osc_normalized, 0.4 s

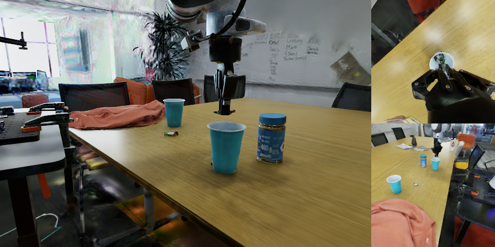R 546 -299 162, 1 -2 -100, 44 90 -1, 17. Camera 158 -759 267, 50 83 -23, 86 -51 0

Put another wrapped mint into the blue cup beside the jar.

[0.001, 0.001, 0.002, 0.000, 0.000, 0.000, 1.00]
